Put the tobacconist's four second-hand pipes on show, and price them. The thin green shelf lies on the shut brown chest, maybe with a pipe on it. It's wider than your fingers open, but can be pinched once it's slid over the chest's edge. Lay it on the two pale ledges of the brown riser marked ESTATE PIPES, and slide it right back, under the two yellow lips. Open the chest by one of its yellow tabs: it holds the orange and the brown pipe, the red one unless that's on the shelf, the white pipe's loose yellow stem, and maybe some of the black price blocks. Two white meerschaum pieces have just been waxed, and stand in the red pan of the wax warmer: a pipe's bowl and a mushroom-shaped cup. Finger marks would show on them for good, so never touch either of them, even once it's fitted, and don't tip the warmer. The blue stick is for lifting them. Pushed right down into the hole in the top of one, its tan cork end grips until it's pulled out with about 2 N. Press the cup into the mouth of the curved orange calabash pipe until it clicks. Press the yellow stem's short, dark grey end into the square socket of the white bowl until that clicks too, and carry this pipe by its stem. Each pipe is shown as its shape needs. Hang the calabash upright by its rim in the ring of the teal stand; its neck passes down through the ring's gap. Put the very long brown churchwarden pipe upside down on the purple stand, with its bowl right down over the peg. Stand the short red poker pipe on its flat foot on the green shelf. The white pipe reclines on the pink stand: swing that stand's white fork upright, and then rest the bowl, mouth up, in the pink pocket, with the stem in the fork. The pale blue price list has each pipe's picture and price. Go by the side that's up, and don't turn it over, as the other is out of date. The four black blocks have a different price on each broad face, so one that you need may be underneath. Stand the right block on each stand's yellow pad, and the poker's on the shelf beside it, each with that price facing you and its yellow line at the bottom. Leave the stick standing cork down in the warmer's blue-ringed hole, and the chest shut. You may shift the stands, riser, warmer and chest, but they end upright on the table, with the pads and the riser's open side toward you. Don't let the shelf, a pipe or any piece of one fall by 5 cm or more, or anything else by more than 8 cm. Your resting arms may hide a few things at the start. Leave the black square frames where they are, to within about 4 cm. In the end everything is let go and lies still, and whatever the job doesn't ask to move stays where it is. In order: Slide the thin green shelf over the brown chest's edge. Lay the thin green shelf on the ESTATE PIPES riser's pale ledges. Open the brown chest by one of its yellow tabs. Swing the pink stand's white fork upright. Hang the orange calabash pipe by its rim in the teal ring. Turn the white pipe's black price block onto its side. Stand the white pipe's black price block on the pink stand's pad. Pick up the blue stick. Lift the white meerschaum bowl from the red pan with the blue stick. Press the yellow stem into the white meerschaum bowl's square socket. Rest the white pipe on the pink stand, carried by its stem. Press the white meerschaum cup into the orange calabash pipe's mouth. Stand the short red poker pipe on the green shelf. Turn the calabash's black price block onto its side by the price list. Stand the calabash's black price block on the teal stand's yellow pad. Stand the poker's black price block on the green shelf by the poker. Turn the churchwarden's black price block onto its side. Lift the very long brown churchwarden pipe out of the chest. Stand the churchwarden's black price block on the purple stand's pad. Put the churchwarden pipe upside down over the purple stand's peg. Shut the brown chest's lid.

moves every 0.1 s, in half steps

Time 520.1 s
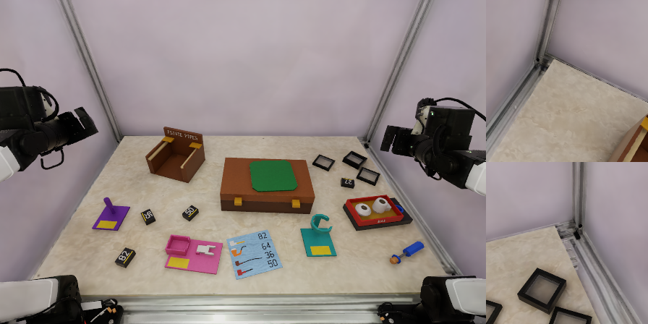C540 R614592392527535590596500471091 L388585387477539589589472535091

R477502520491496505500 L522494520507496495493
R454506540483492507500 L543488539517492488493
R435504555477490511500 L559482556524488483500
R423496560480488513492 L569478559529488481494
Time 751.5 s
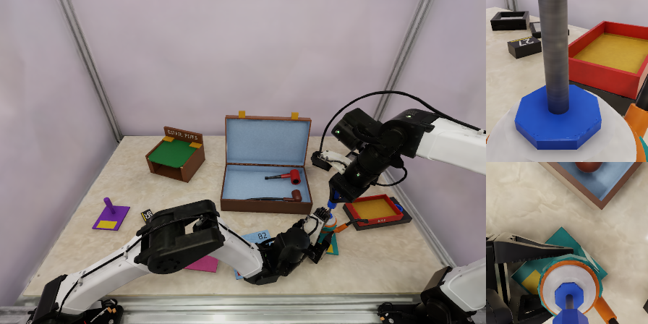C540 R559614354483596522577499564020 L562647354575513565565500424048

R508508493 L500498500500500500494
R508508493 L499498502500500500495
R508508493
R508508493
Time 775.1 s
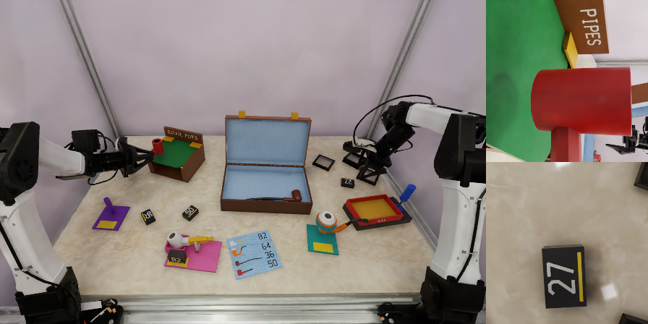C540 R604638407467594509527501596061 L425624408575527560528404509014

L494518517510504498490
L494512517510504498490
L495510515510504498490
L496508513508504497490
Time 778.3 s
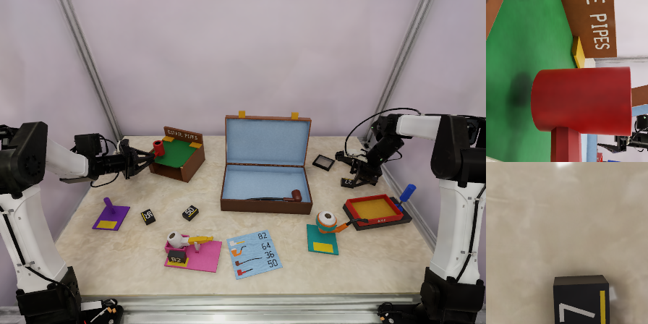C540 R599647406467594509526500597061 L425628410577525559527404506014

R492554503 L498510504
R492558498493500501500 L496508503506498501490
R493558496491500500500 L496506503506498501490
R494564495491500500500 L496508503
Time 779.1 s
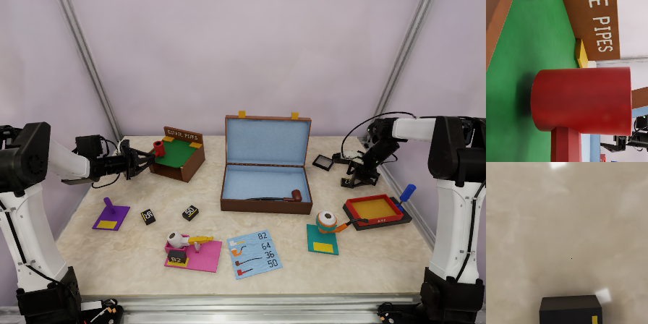C540 R598650407467594511525498597061 L424629411577524559527404503014

R498538499493500501500 L496514498
R497538501493500501500 L496512498
R498534499493500501500 L496510498
R498534499493500501500 L497510496
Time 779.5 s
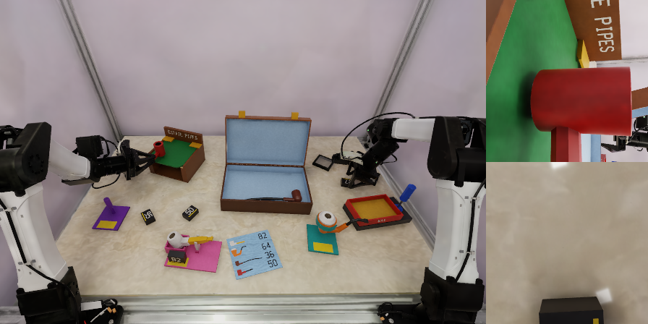C540 R598651407467594511525498597061 L424629411577524559527404503014

R498534499493502501500 L497510496
R498534499493500501500 L497510496
R498532499 L497510496
R499520502 L497508496
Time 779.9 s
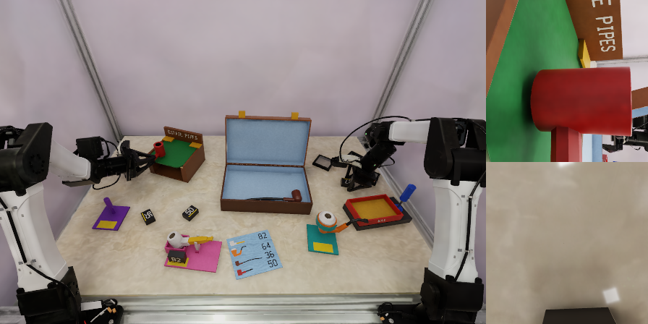C540 R598655407467594507526502597061 L424630410577523560528404502014

R500506504 L496504498
R500500504 L498502499
hold
hold
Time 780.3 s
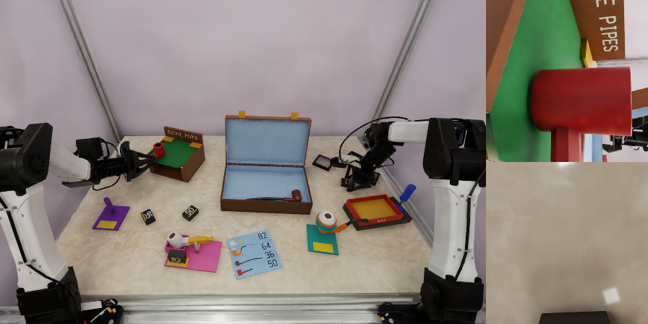C540 R598655407467594508526501597061 L424630410577524560527404503014

hold
hold
R500498500502500501460 L500502500
R500500500502500501460 L500504500
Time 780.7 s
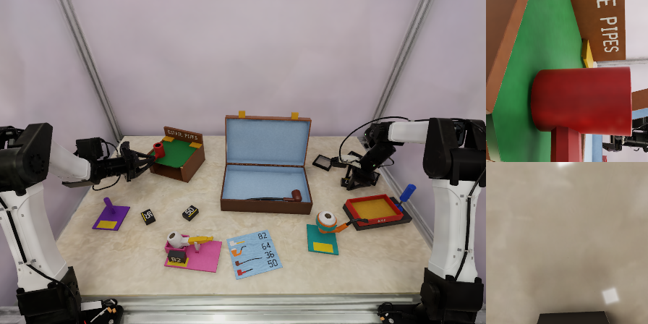C540 R598655407467594508526501597039 L424631410576524560527404503014

R500500500500500500460
R499500497500500500471
R499500497500500500471 L500502500500502500528
R499500497500500500471 L500502500500502500528
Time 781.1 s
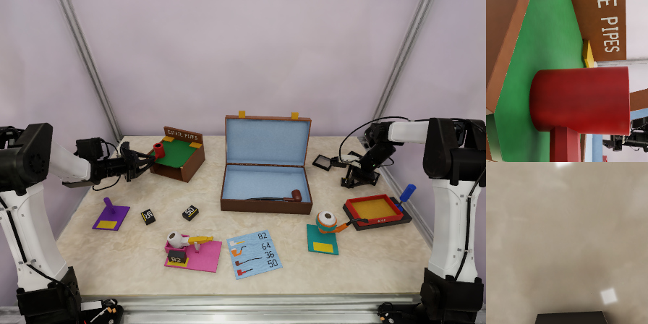C540 R598655408467594509526500597029 L424631410576524560527404503028

L500502500500502500525
R500500496
R500500496
R500500496
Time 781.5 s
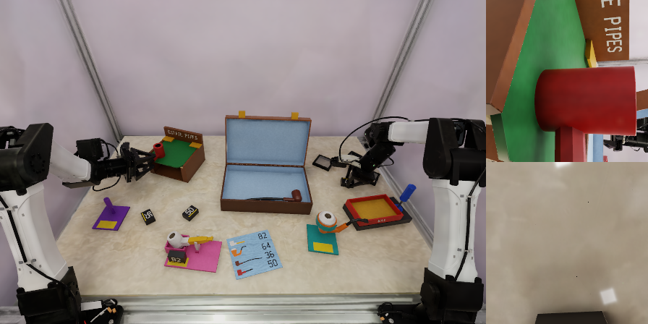C540 R598655408467594509526500597029 L424631410576524560527404504041

R500500496
R500500496
R500500496
R500500496
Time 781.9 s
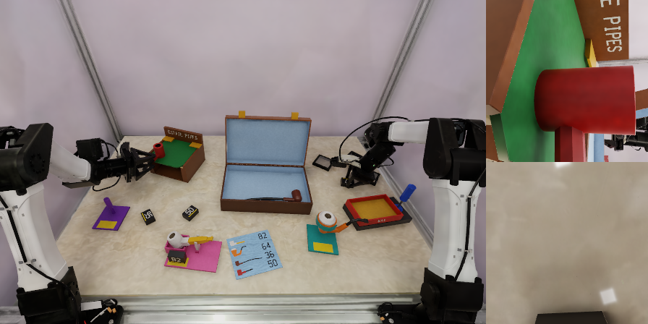C540 R598655408467594509526500597029 L424631410576524560528404503041

R500500496
R500500496
R500500496
hold
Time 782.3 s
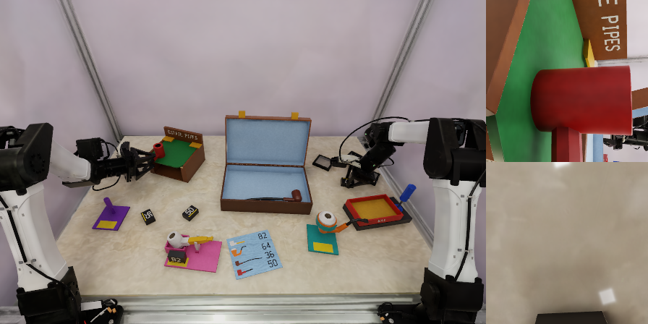C540 R598655408467594509526499597029 L424631410577524559527404503041

R500500496
hold
hold
R497470492495502502490 L483496494
R494442486492504503490 L467494486
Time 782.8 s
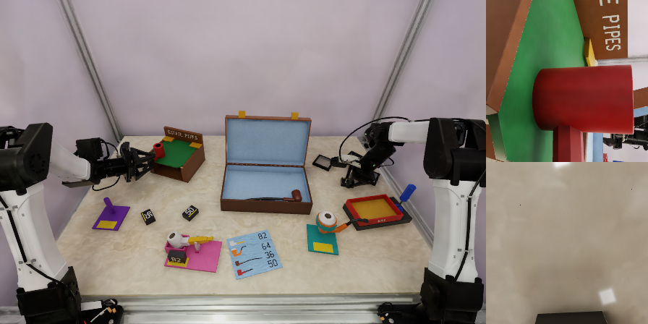C540 R598655407467594508526501597029 L423631410577524559527404504041

R494438486491504505490 L467494486
R478416496497510510490 L466488483
R461396507505518516490 L473482482
R450388511507520521490 L476478481
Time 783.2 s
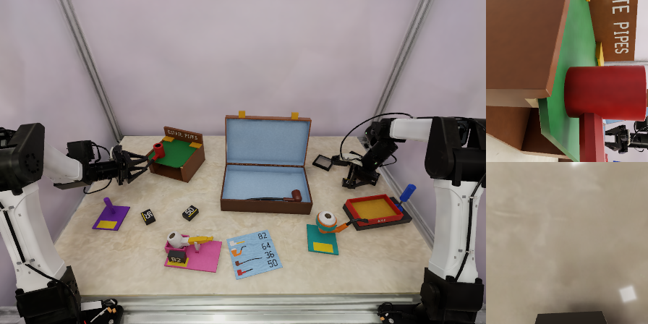C540 R596651403465594502528508596029 L418633408576525560527404506041

R434384508506524528490 L469466480505502503500
R428390498504526533490 L467452481507502504500
R426402492501528534490 L469444480507504504500
R415398478495528538490 L498404486510506507500
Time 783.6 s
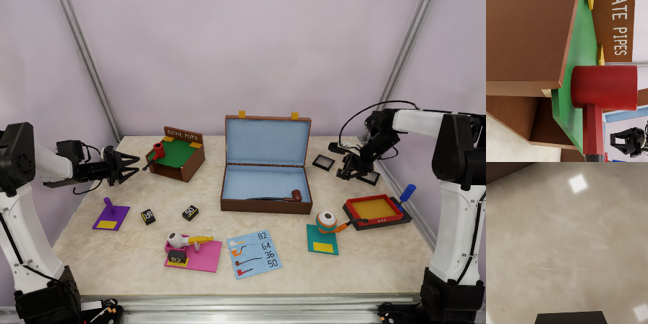C540 R588639402456590507537511592029 L411632406576526560527404507041

R407396467490530544490 L526372488511506510500
R407400472486528542490 L563378484513508513500
R412408475484526541490 L585398482515506519500
R421416483485522539490 L601436481514506522500
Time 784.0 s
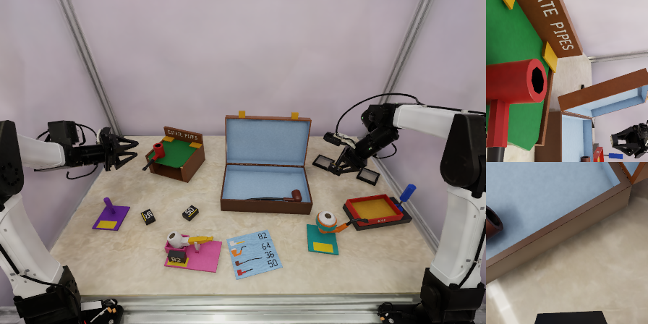C540 R576628397444583507545523586029 L415615405576524560532405498041

R443436490489518530490 L575474483505500516500
R444438492488516530490 L568492480503496517500
R439434497488514530490 L567494477505492518500
R428428500489514532490 L581484475510494521500
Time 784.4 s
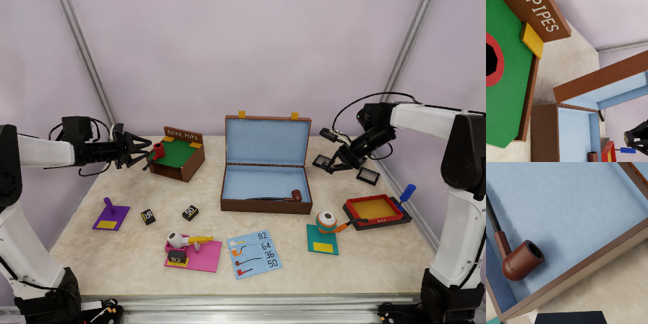C540 R567624394435576504549538579029 L429612402576530558540409495041

R440432504493512528490 L572476480513496515500
R437426509494512530490 L567470482519494516500
R435420515494512530490 L563474482522490515500
R426414519494512535490 L572474475523490516500
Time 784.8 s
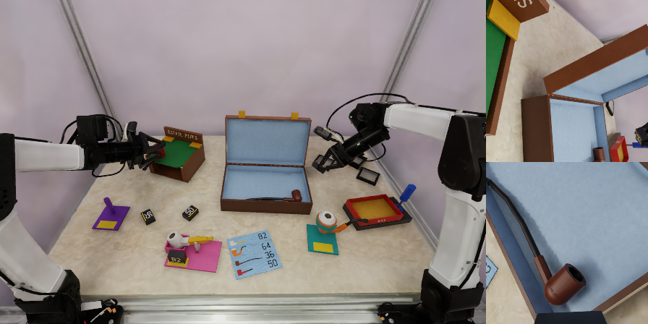C540 R559621391429570500550550571029 L441611399575532558547412489041

R436418522499508529490 L563470480521492512500
R434422525498508530490 L558460477524490510500
R433426527497506530490 L551460474528488507500
R424428527493506532490 L563460462530488506500
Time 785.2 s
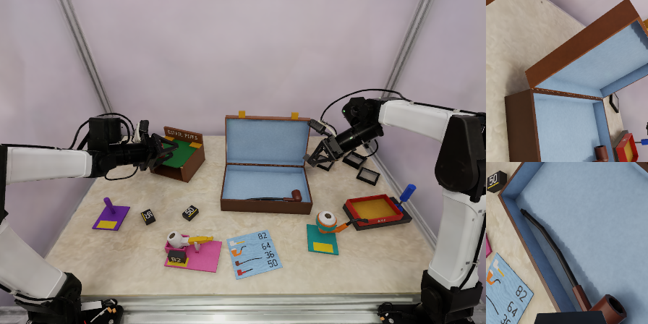C540 R551614392423564499547559566029 L451608394573532560551416482041

R436440526496504527490 L553462468527490504500
R434452525491502527490 L548454466529488501500
R434460525485502526490 L541452462529486496500
R425458525484502528490 L548450448532486494500
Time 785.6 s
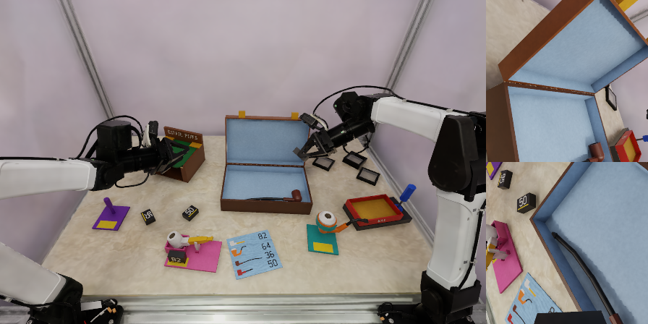C540 R542610392418557496544567560029 L460606387572528563554420474041

R436458522489500526490 L542452456529488492500
R434456516488498525490 L537456456530486488500
R434452516488498525490 L531464455531484486500
R429452516485496526490 L536472444530484484500
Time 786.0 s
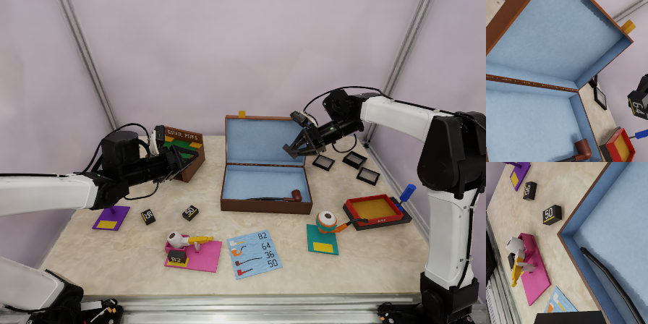C540 R535607392415552492540574554029 L467604380572522566553422468041

R438460512488496523490 L533468452529488483500
R458466513495498520490 L514474471527486482500
R477470515499498515490 L498482486524484483500
R486472520505500513490 L494494486519484485500
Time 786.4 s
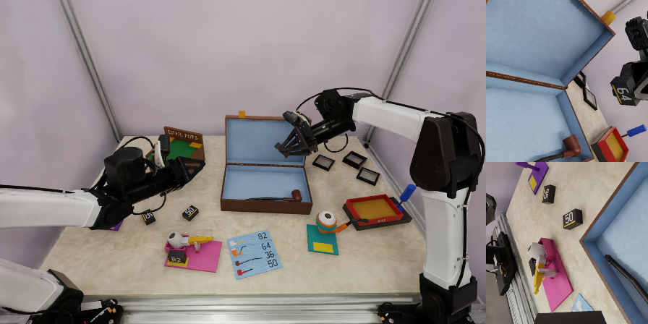C540 R529606392413547487536580549029 L473605373573514567551423461041

R488474519505498512490 L500502482514488485500
R489476517505498512490 L500502487513490487500
R489476517507498512490 L499500488511492487500
R492480516506498510490 L498496490511492487500
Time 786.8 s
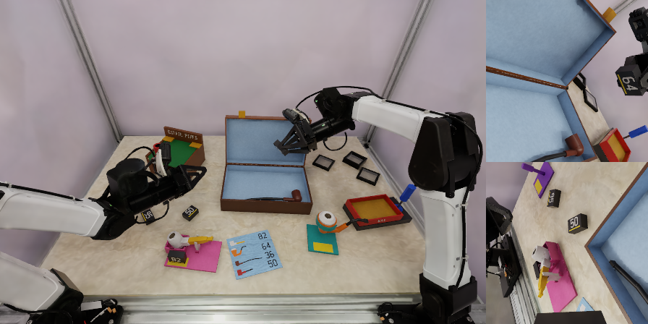C540 R528604393411545487533580549029 L473609371572510569550423460041

R495488511505500507490 L497494487511492487500
R497492510 L498496486510492489500
R500498504 L498498486508494488500
L496494489507494490500
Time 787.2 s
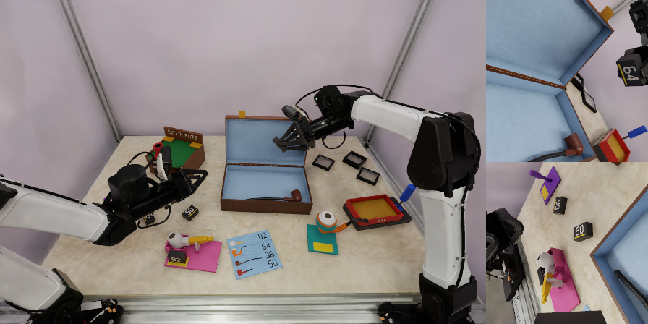C540 R527602394410542488531580551029 L474610370572508569549424458041

L495490493507494490500
R503504499 L495486493506494492500
R503504499 L495486493504494491500
R504504497 L495490493504494493500
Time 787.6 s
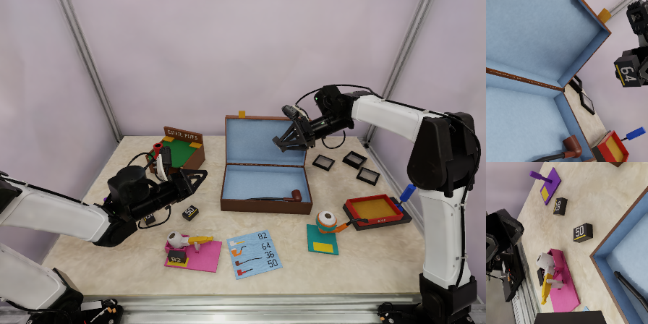C540 R527602394410542488531580551029 L474610370572506570548424457041

R502504496 L495490493504494493500
R502504496 L495490493504494493500
R502504496 L495490497503496495500
R503502499 L496490500503496495500
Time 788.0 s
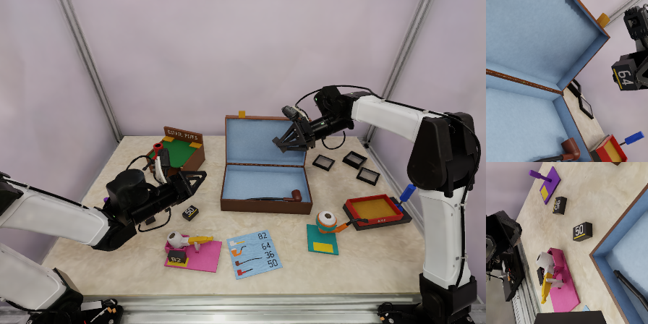C540 R527602394410542488531580551029 L474610369570504571548423458041

L497490501
L500494500
hold
hold
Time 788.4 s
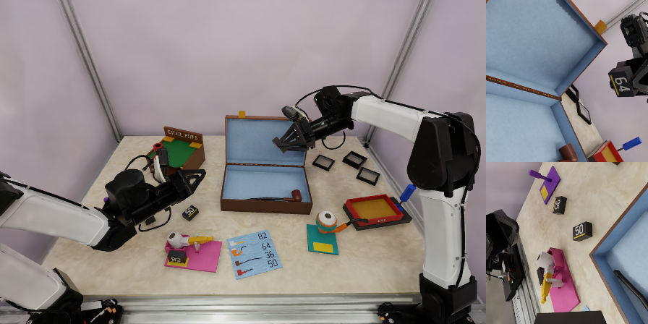C540 R527602394410542488531580551029 L473609369569503572547423458041

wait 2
L518494509513504511500
L534486517525506521500
L551480527537508529508
L561472535545508536508
L563472535549508537509
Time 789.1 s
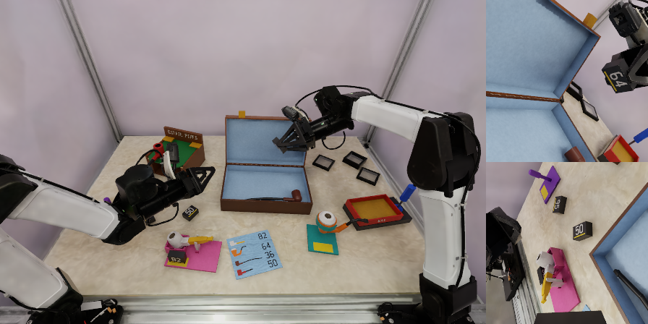C540 R527603394410542488531581551029 L480607372572501569553435446049

L561474535552506539505
L561480535552506539507
L562484533550504538500
L563484531549504536507
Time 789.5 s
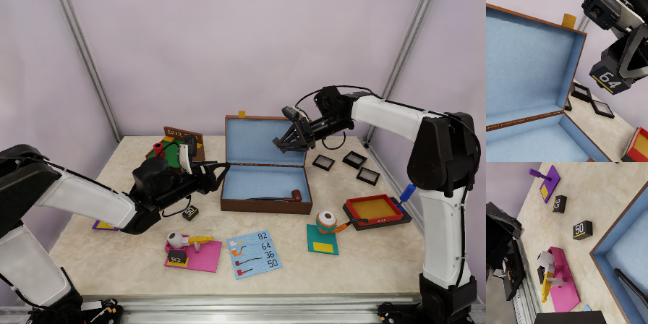C540 R527603394410542488531581550029 L489605375575498566560458432057

L564482529550504534505
L565484530551504532507
L564486529551502532500
L565490527549502531506
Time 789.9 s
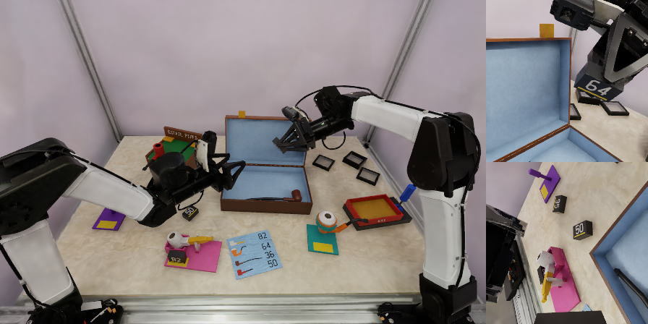C540 R527603394410542488531581550029 L498604379577495563562482423065

L565490526548502530500
L546492520536500522500
L542494519533500519505
L539498517531500518505
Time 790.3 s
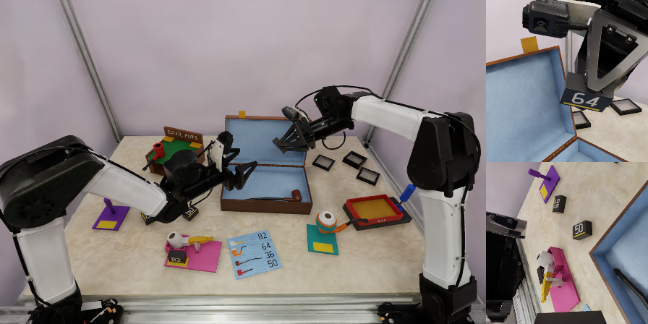C540 R527603394410543488531581550029 L505603380579493561561502421070

L542496519530500517500
L535498515522500513500
L530496512520500510500
L525500512518498509500
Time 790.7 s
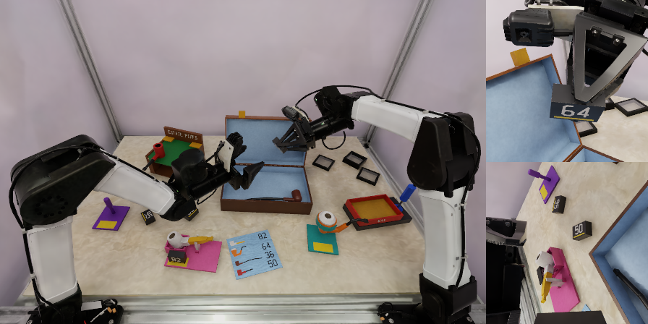C540 R527603394410543488531580550029 L510603381580491559560513421072

L527502513518498509500
L527504513515500510500
L527500513516500508500
L527498513516500508500
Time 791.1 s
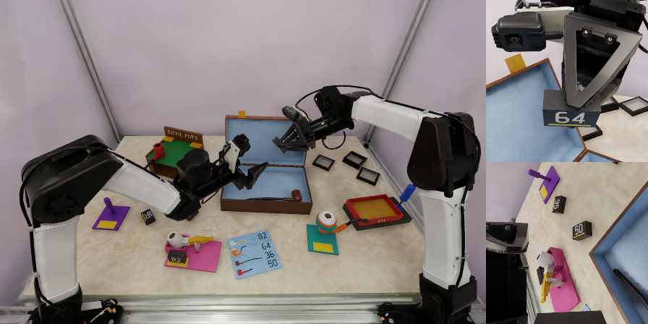C540 R527602394410543488531580551029 L512603382580490559559520422072

L523502512514500507500
L518504509510500507500
L512502508507500504500
L509500509
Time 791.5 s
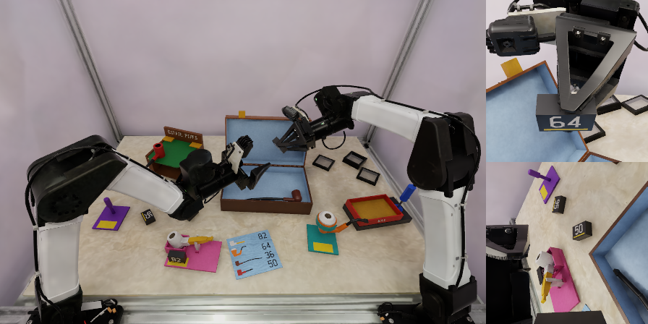C540 R527602394410543488531580551029 L514604382581490558559524423072

L509500509
L509500509
L507500508
L504500504
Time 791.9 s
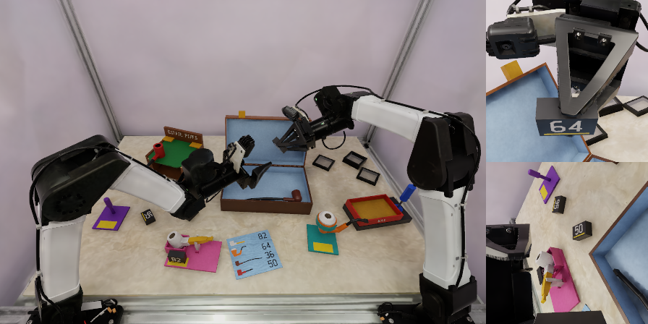C540 R527602394410543488531580551029 L515604383581490558559526423072

hold
hold
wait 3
L518500513497498501500
L537498525496496503500
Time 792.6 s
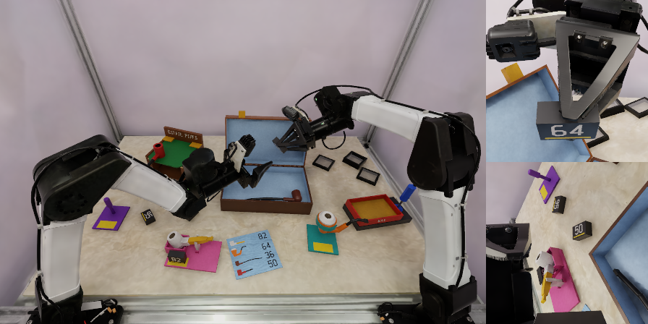C540 R527602394410543488531580551029 L515603384581489558559526423072

L550498534496494503500
L550510534493494505500
L533524523491496509500
L525530521490496511500
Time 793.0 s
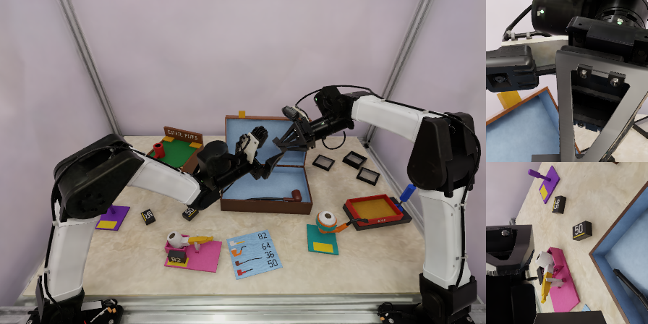C540 R527602394410543488531580551029 L523600389580486559560526424072

L521528521490496511500
L516522517492496507500
L517520515492496507500
L516522512492496507500
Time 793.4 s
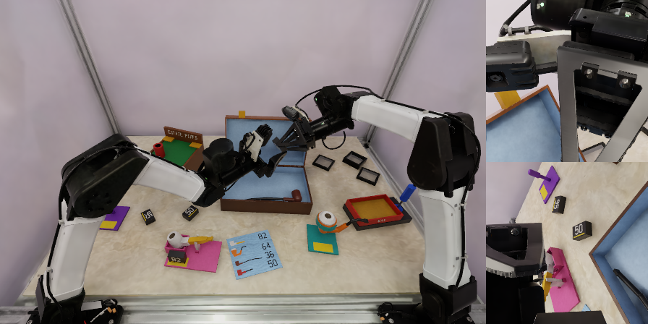C540 R527602394410543488531580551029 L526600391579487559560526425072

L518520513492498507500
L518518513495498506500
L516520512495498506500
L516520512495498506500
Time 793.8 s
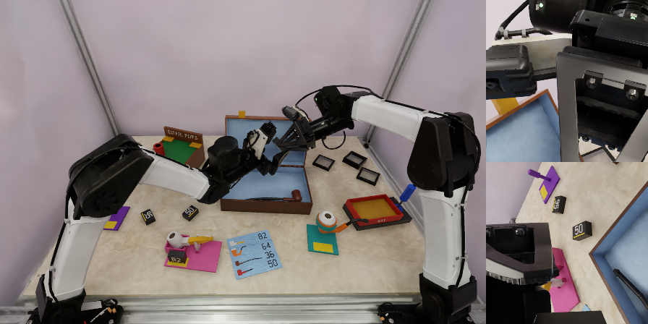C540 R527602394410543488531580551029 L528600393579487560561526425072

L515520510495498506500
L510518507493498505500
L505518503493498505500
L502518501492498507500
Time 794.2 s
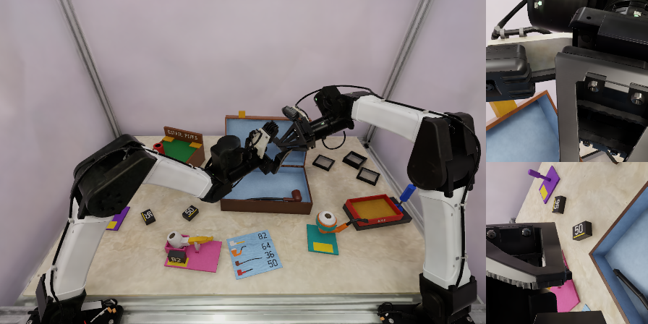C540 R527602394410543488531580551029 L530600394579488560561526425072

L502518501495498506500
L503516499495498506500
L503514499496498504500
L503512499496498504500
